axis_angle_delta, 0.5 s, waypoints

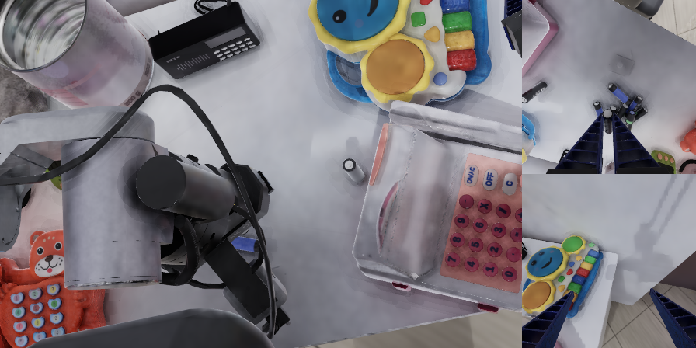R 436 -326 152, 78 20 -59, 25 -97 0, 103. L 291 32 72, 6 -3 -100, -42 91 -6, 13. Camera 93 -200 835, 30 24 -92, -16 -94 -30

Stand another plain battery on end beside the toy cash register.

left position: -0.1 -4.4 0.0; rotation: -0.61 0.53 0.59 32.7; gripper: 0.0
